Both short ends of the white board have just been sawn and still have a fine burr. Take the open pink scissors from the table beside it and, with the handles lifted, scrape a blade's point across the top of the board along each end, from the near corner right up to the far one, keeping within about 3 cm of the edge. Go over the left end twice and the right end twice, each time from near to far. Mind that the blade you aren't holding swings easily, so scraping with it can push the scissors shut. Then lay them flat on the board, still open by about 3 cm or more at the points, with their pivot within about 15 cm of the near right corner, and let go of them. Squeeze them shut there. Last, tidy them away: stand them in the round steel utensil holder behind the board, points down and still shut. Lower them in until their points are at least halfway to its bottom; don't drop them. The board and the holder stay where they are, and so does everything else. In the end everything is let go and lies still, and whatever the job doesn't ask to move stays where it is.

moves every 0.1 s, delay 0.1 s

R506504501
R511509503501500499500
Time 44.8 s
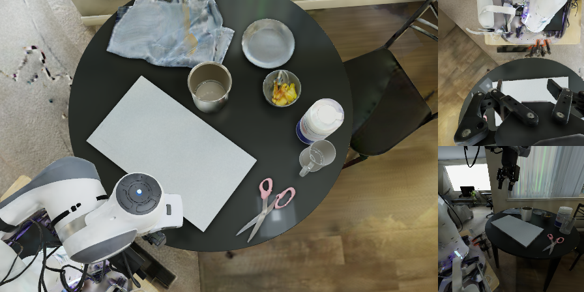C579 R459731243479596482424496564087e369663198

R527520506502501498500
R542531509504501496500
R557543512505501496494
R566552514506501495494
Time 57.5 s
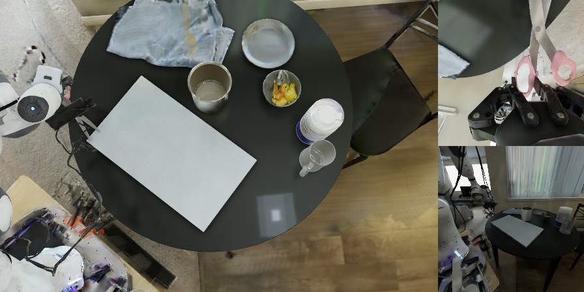C579 R372800362480584550416511447039e383673250

R499498502
hold
R501500497
R501500497
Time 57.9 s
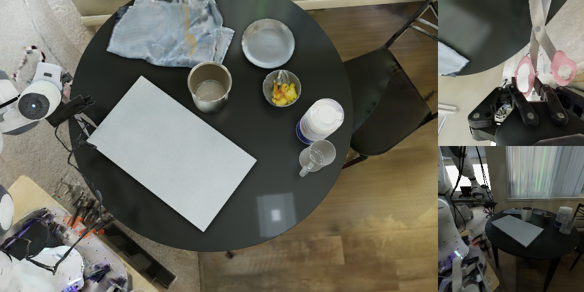C579 R372799364479583551416511447039e384673250

R501500497
R501500497
R500500497
R500500497
R500500497
R500500497
R500501497
R500503498
R500506498501499500490
R501510499
R502514500502500500490
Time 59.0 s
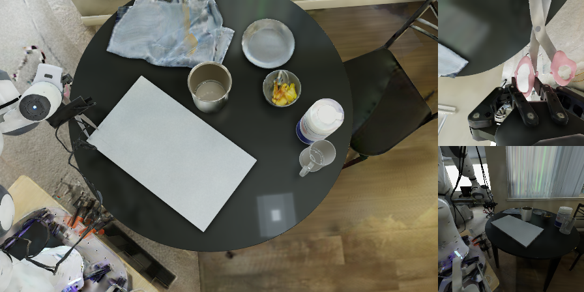C579 R372800363478583551416510447039e384673250

R503517502
R503516507502499500490
R503514513502498500490
R504511519502495500490
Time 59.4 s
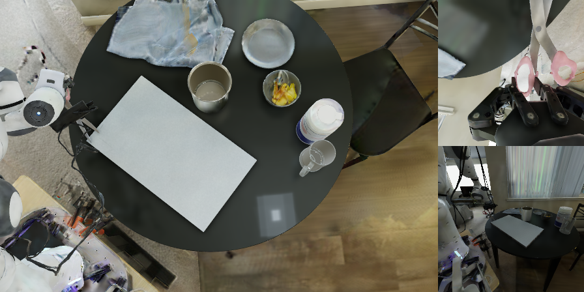C579 R371803361477583551417510446039e387674252

R505509523502493499490
R505506526502490499490
R505505527502488499490
R506504528501488499490
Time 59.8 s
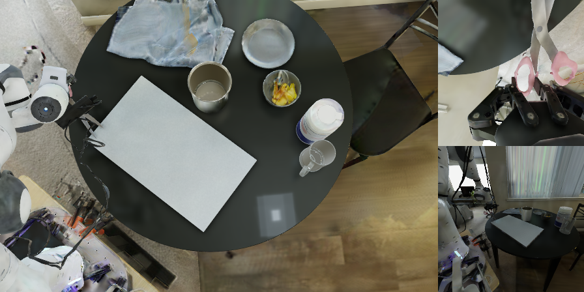C579 R372804365473582551421512439039e390676254

R505505527501488499490
R505505526501488499490
R504505526501489500490
R506506525501488500490
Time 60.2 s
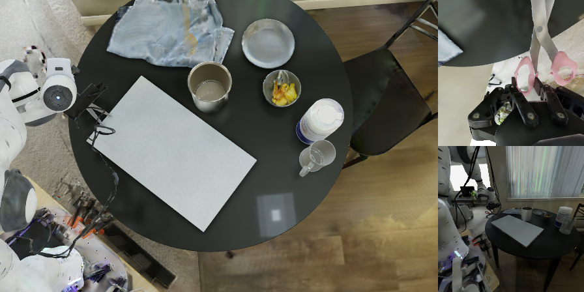C579 R374804370467581548431513429039e392678256

R507506525501488499490
R508507524501487499490
R509508523501487499490
R510508523501487499490
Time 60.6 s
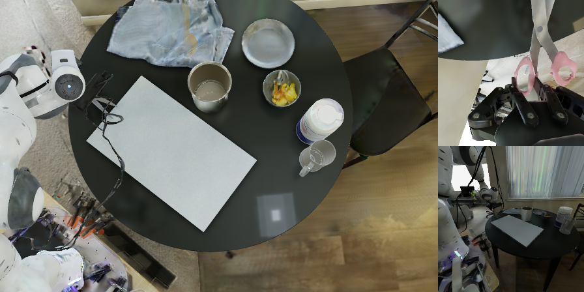C579 R375804374461581544440514421039e394680258

R511508523501486498490
R512509522502486498490
R512509521502486498490
R513510520502486499490
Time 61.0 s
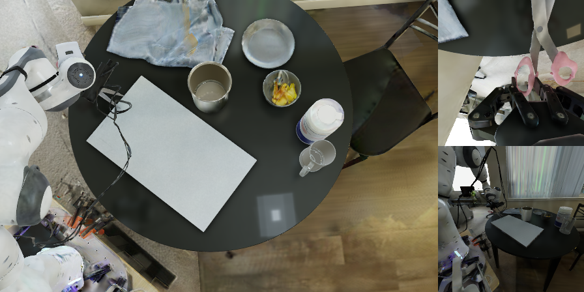C579 R378804378456580540451515414039e397683261

R514510520501486499490
R516510519501486499490
R518510519501486499490
R519510518502486499490
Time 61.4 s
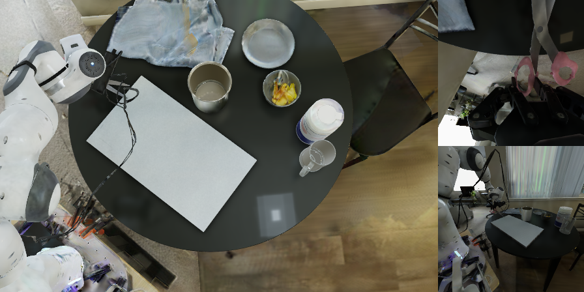C579 R381804381451580534463517408039e400687263

R520511518502486499490
R521511517502486499490
R522512517501486499490
R523513517501487498490
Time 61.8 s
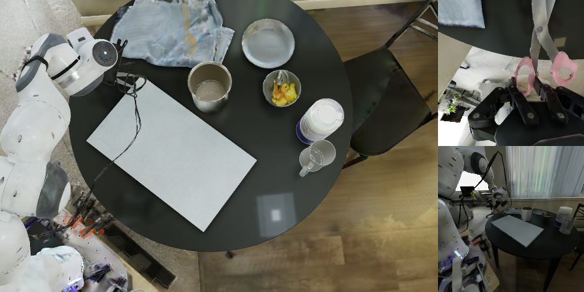C579 R385804384446579529476519405039e404691266

R523513516501487497490
R520514516500487494490
R517514515500488492490
R510512510498493490490
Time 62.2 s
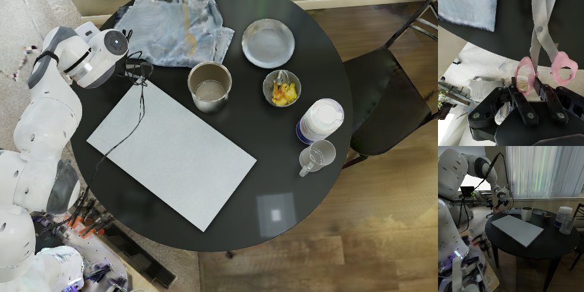C579 R390804387445580523489520403039e406696269

R504510506498498488490
R494505494496510491490
R488499485495520494490
R483492471495531498490
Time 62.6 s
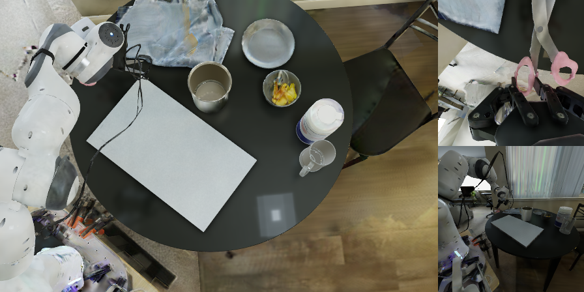C579 R390804388449583521491520402039e404696269

R479486458496538501490
R477482449497543503490
R477481442497544504490
R479485440497543504490
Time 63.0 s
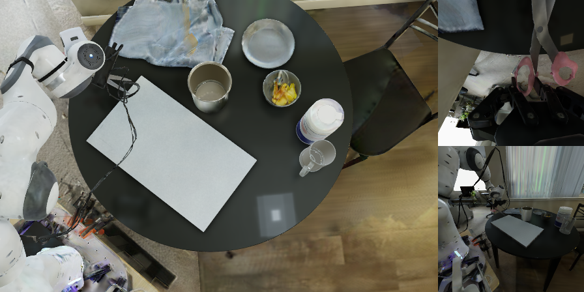C579 R381800383454581537457516411039e397685262

R483489441498541503490
R488497448498535502490
R492504457499529501490
R498507469499520500490
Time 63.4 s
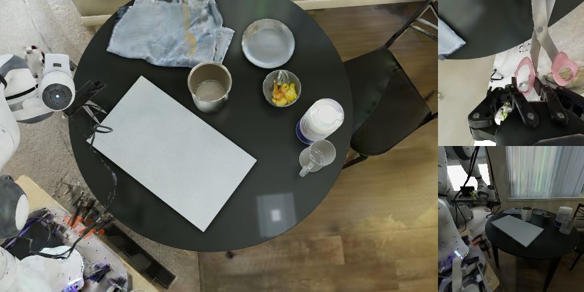C579 R372797370466578552425511435039e389675252

R503508481500514499490
R507506491500508499490
R508503497500504498490
R507502501
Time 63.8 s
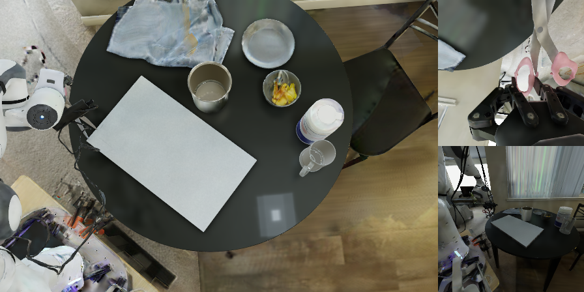C579 R371798363473578557416510446039e387673250

R505501501
R504501501
R503501501
R503501501
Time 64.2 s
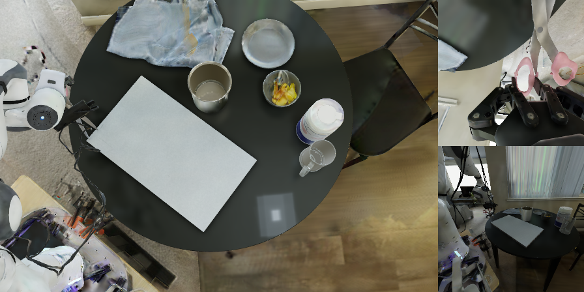C579 R372798363474578557416511447039e387673250

R502502502
R501502502
R500502502
R500501502
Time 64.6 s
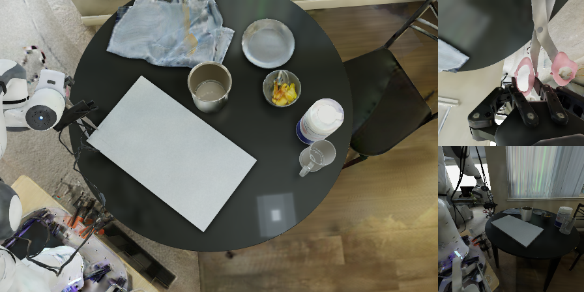C579 R372799363476579557416511448039e387673250

R500500503
R500499503
R500499503
R500499502
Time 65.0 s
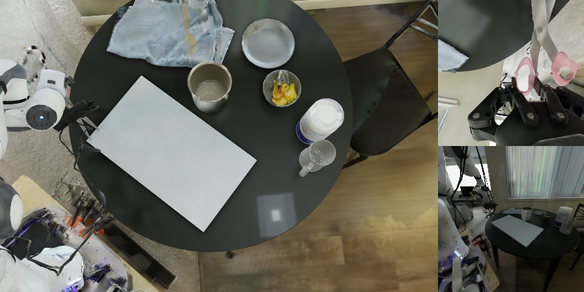C579 R372799363475579556416512447039e387674250

hold
hold
hold
hold
R500502500
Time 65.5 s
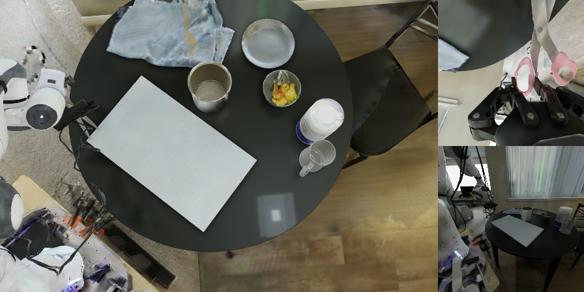C579 R372799363475579557416512447039e388674251

R500503500
R500508500501500502490
R500512500502500502490
R500516501503499502490
R501518502503498502490
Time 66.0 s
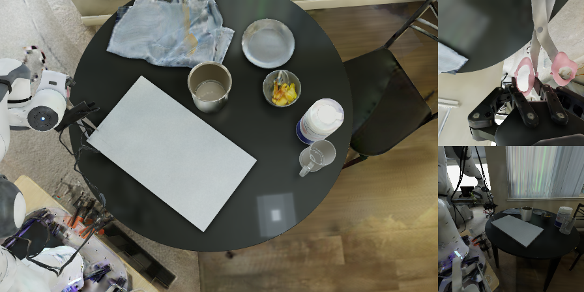C579 R372801363475578557415510448039e389675252

R502515506503497502490
R501513509503495501490
R500509513503492501490
R499506516503489500490
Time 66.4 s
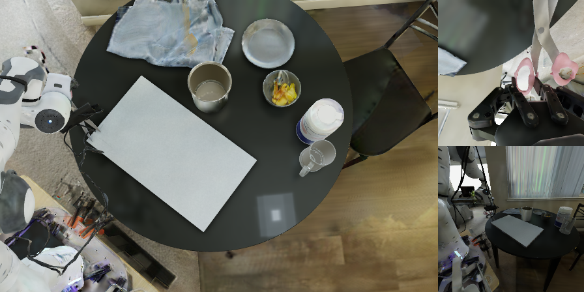C579 R373805364473577557416510447039e391677255

R500503518503487500490
R501502519502487501490
R502502518502487501490
R503502517501486501490
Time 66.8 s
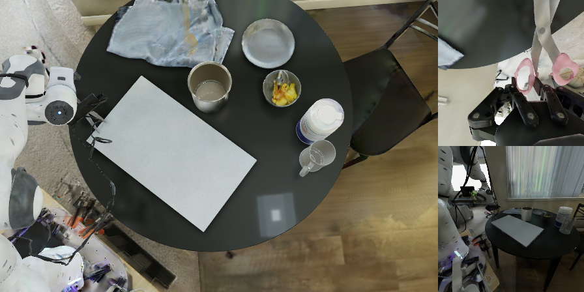C579 R373806369467576556423513438039e394679257

R503502516501486501490
R503502515501486501490
R503502515501486501490
R502503514500486501490
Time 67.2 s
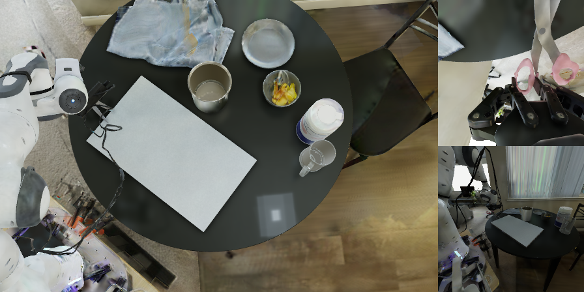C579 R375806374460576552432514428039e397681259

R503503514500486501490
R503503514500486501490
R504503513501486501490
R505503513501485501490
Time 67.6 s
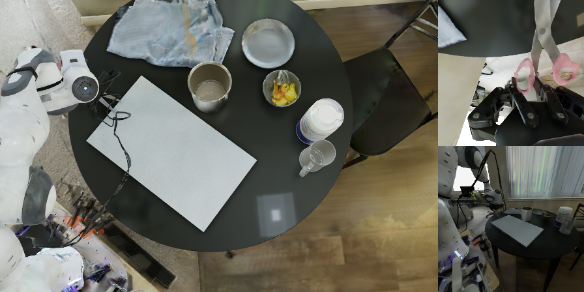C579 R377806378454575547443515420039e399684261

R506504512500485501490
R507504512500485501490
R508504511500485501490
R508504511501485501490
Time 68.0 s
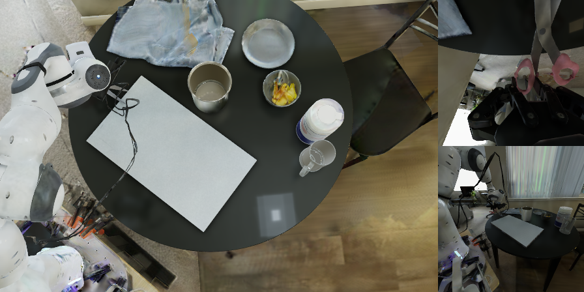C579 R380806381448575541454516413039e402688263

R508504510501485501490
R509504510501485501490
R510504510501484501490
R512504510502483500490
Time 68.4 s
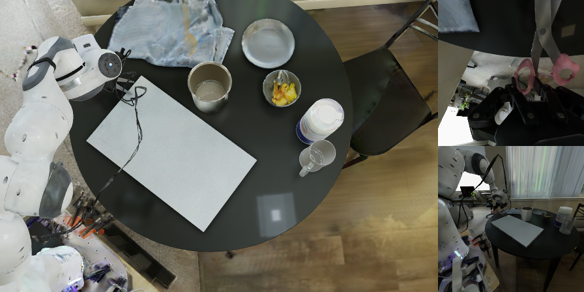C579 R384806384443575535465516408039e405692266

R513504509502483500490
R513504509502483501490
R513504509502483500490
R513504508502483499490
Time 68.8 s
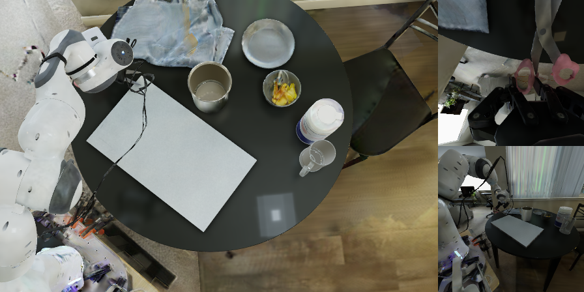C579 R389806387439575528478518404039e407697269

R511504508501484496490
R508504507500485493490
R509502498499489491490
R511500489499493490490
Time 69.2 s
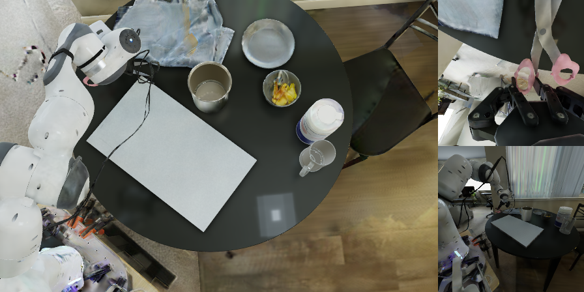C579 R394807389440577521491519402039e409702272

R523496470498501493490
R536492453497508496490
R548489434498515499490
R553485420498519501490
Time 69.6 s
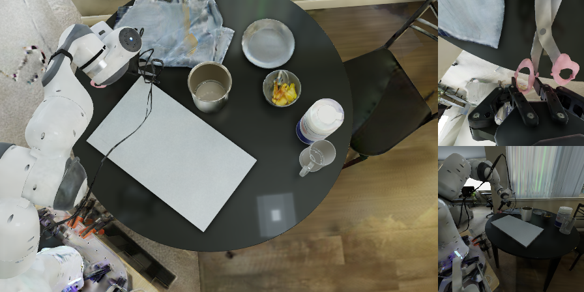C579 R401808386445581521490519402039e409699270

R555484411499521502490
R553483407499522502490
R550483407500522502490
R547484408500522502490
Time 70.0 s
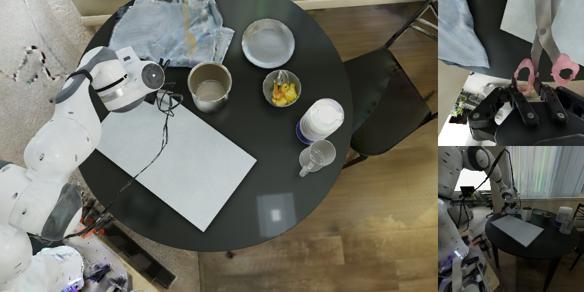C579 R421805367449579533467517407039e412687256

R546484410501522502490
R546484413502522502490
R546483415502522502490
R546482417503522502490
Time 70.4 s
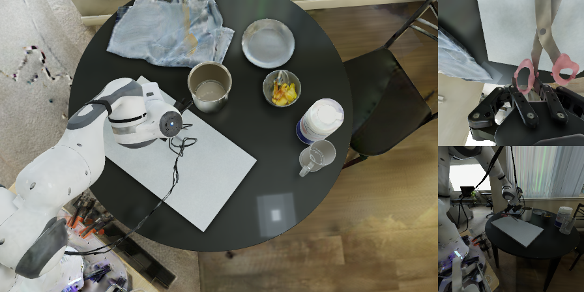C579 R439802344455578544445515418039e410678243

R545482419503522502490
R544480422504522502490
R541480426504521503490
R539480430505520503490
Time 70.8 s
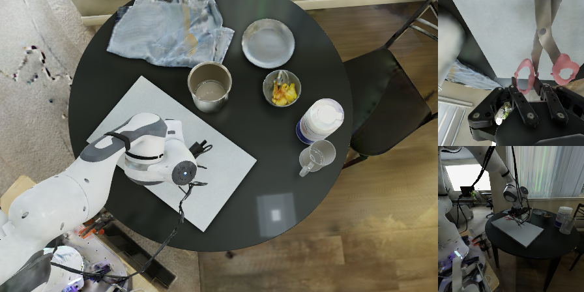C579 R457800321467577554426515434039e407672233

R533484439505517503490
R528488447506515502490
R521493457506512502490
R516497465506510501490
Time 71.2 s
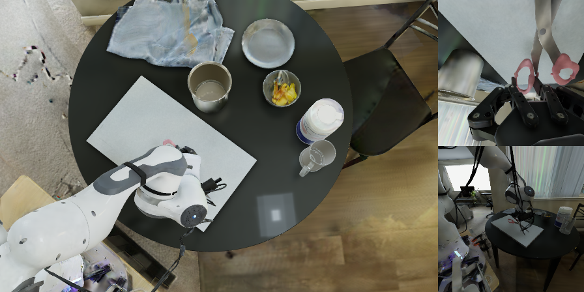C579 R472798302477576561414514450039e406670227

R511499472505508501490
R509499477505507501490
R505499484505505501490
R502498489505503500490
